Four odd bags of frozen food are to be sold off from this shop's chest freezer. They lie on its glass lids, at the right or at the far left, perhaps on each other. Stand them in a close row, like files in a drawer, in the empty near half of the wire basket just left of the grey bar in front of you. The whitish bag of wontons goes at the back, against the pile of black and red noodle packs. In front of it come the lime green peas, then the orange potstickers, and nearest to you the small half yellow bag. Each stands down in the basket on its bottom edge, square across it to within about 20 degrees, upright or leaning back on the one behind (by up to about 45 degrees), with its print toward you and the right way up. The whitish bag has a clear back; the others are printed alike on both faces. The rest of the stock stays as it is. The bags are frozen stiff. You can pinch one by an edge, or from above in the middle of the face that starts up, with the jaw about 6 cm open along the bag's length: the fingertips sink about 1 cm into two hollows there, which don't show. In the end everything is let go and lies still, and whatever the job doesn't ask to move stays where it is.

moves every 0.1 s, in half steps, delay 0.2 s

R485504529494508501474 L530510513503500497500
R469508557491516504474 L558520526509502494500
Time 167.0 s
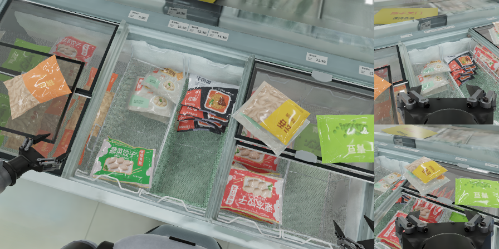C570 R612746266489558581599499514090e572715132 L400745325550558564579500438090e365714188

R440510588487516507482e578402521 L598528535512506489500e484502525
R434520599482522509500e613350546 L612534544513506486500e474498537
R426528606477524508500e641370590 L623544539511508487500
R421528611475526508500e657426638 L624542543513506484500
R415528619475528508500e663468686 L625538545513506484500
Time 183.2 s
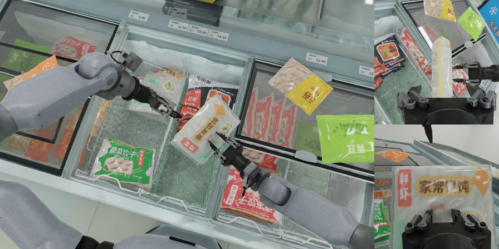C570 R518777340441532574570473567036e619701236 L489745349566574493549450429090e384653295

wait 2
L518524497
L538546494
L552564487
L559570487498500500500e567492543
L559570487e573494543
L547570490
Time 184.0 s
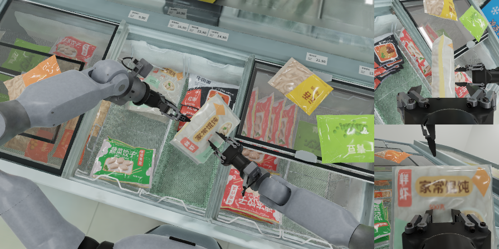C570 R518777340441532574570473567036e619701236 L498754349567574494549450429090e390654300

L538558494
L536546497
L523524500500500500460
L506506500500500500460
L501498506502498500460
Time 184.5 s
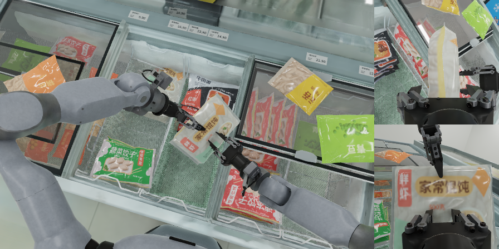C570 R518777340441532574570473567036e619701236 L509769346566575493549449429084e403656309

L501498504502498500460
L501498504502498500460
L501498504500500500460
hold
hold
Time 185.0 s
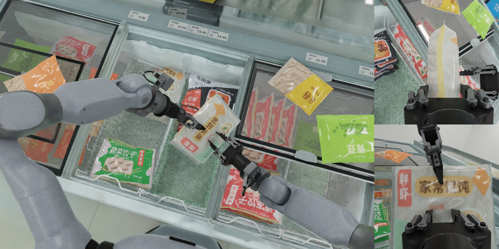C570 R518777340441532574570473567036e619701236 L509769346566575493549450429061e404656309

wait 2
R500502498500500500522
R500502498500500500522
R500502498500500500518
R503510497498500499506 L501496498
R503508497 L501498498
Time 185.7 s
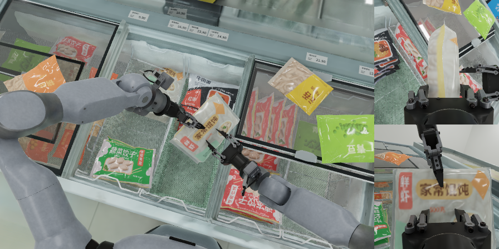C570 R518776341441531575570473566053e619701236 L509769347566575493550450429061e404656309

R503508497
R504506499
R505502497
R507498494
R515488480 L495506505507504502490
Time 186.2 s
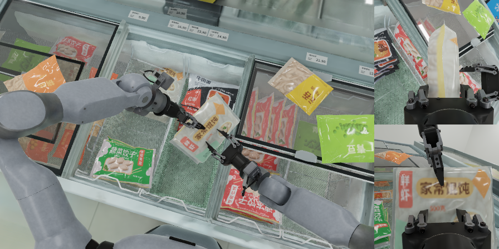C570 R518776340441532574569473567056e619701235 L509769347566575493550450429061e404656309

R523478467e511464468 L491514513512508505490e521486501
R544464456e517454436 L478532526524520513490e535486508
R563450449 L468548543536530520490
R589454461503496487508 L460558555539534525490
R603462476505492472508 L460566554540538529490
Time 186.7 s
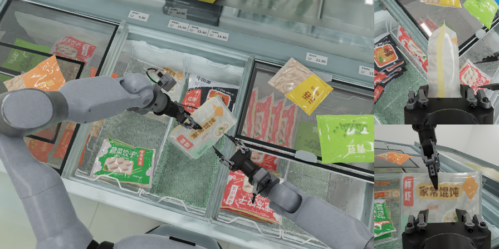C570 R526771333441532574569474567056e621695225 L506774350560580496543464417061e409655310

R618476503511486454506 L465572548536536526490e543520522
R625492520511480439500 L472578542529534526490e540534527
R632498530512476435500 L495594528518528520490
R633494534512472435500 L519602516508522515490
R635498534508468436500 L525614508501518512490
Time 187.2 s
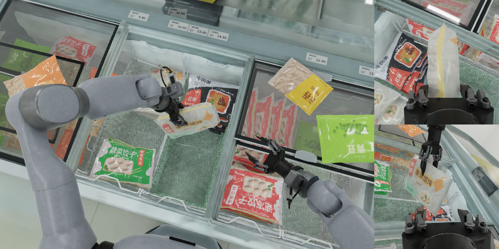C570 R553767329446550567542447574064e623689204 L497792362540591507516500401061e421659315

R630496533507464436500 L525616508501516510490e548604533
R632496532505462439500 L523614511501518510490e537610526
R632498532504460441500 L525608508501518510490
R635498534502456444500 L525600510502518510490
R634500530498454445500 L519596512502518510490e542600504
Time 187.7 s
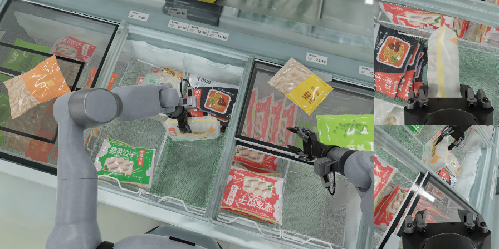C570 R586769335461574554479435573064e622683210 L503821364531595501497502400061e435681323

R635502529495452448500e488484573 L505594513502518510490e526604497
R633502528492450451500e438376629 L509588510501514506490
R634502530490450453500 L513584509501514504490
R672500512483438440500e314336743 L506584509503514503490
R722484505478428431500e332426724 L497580511503512503490e516596475
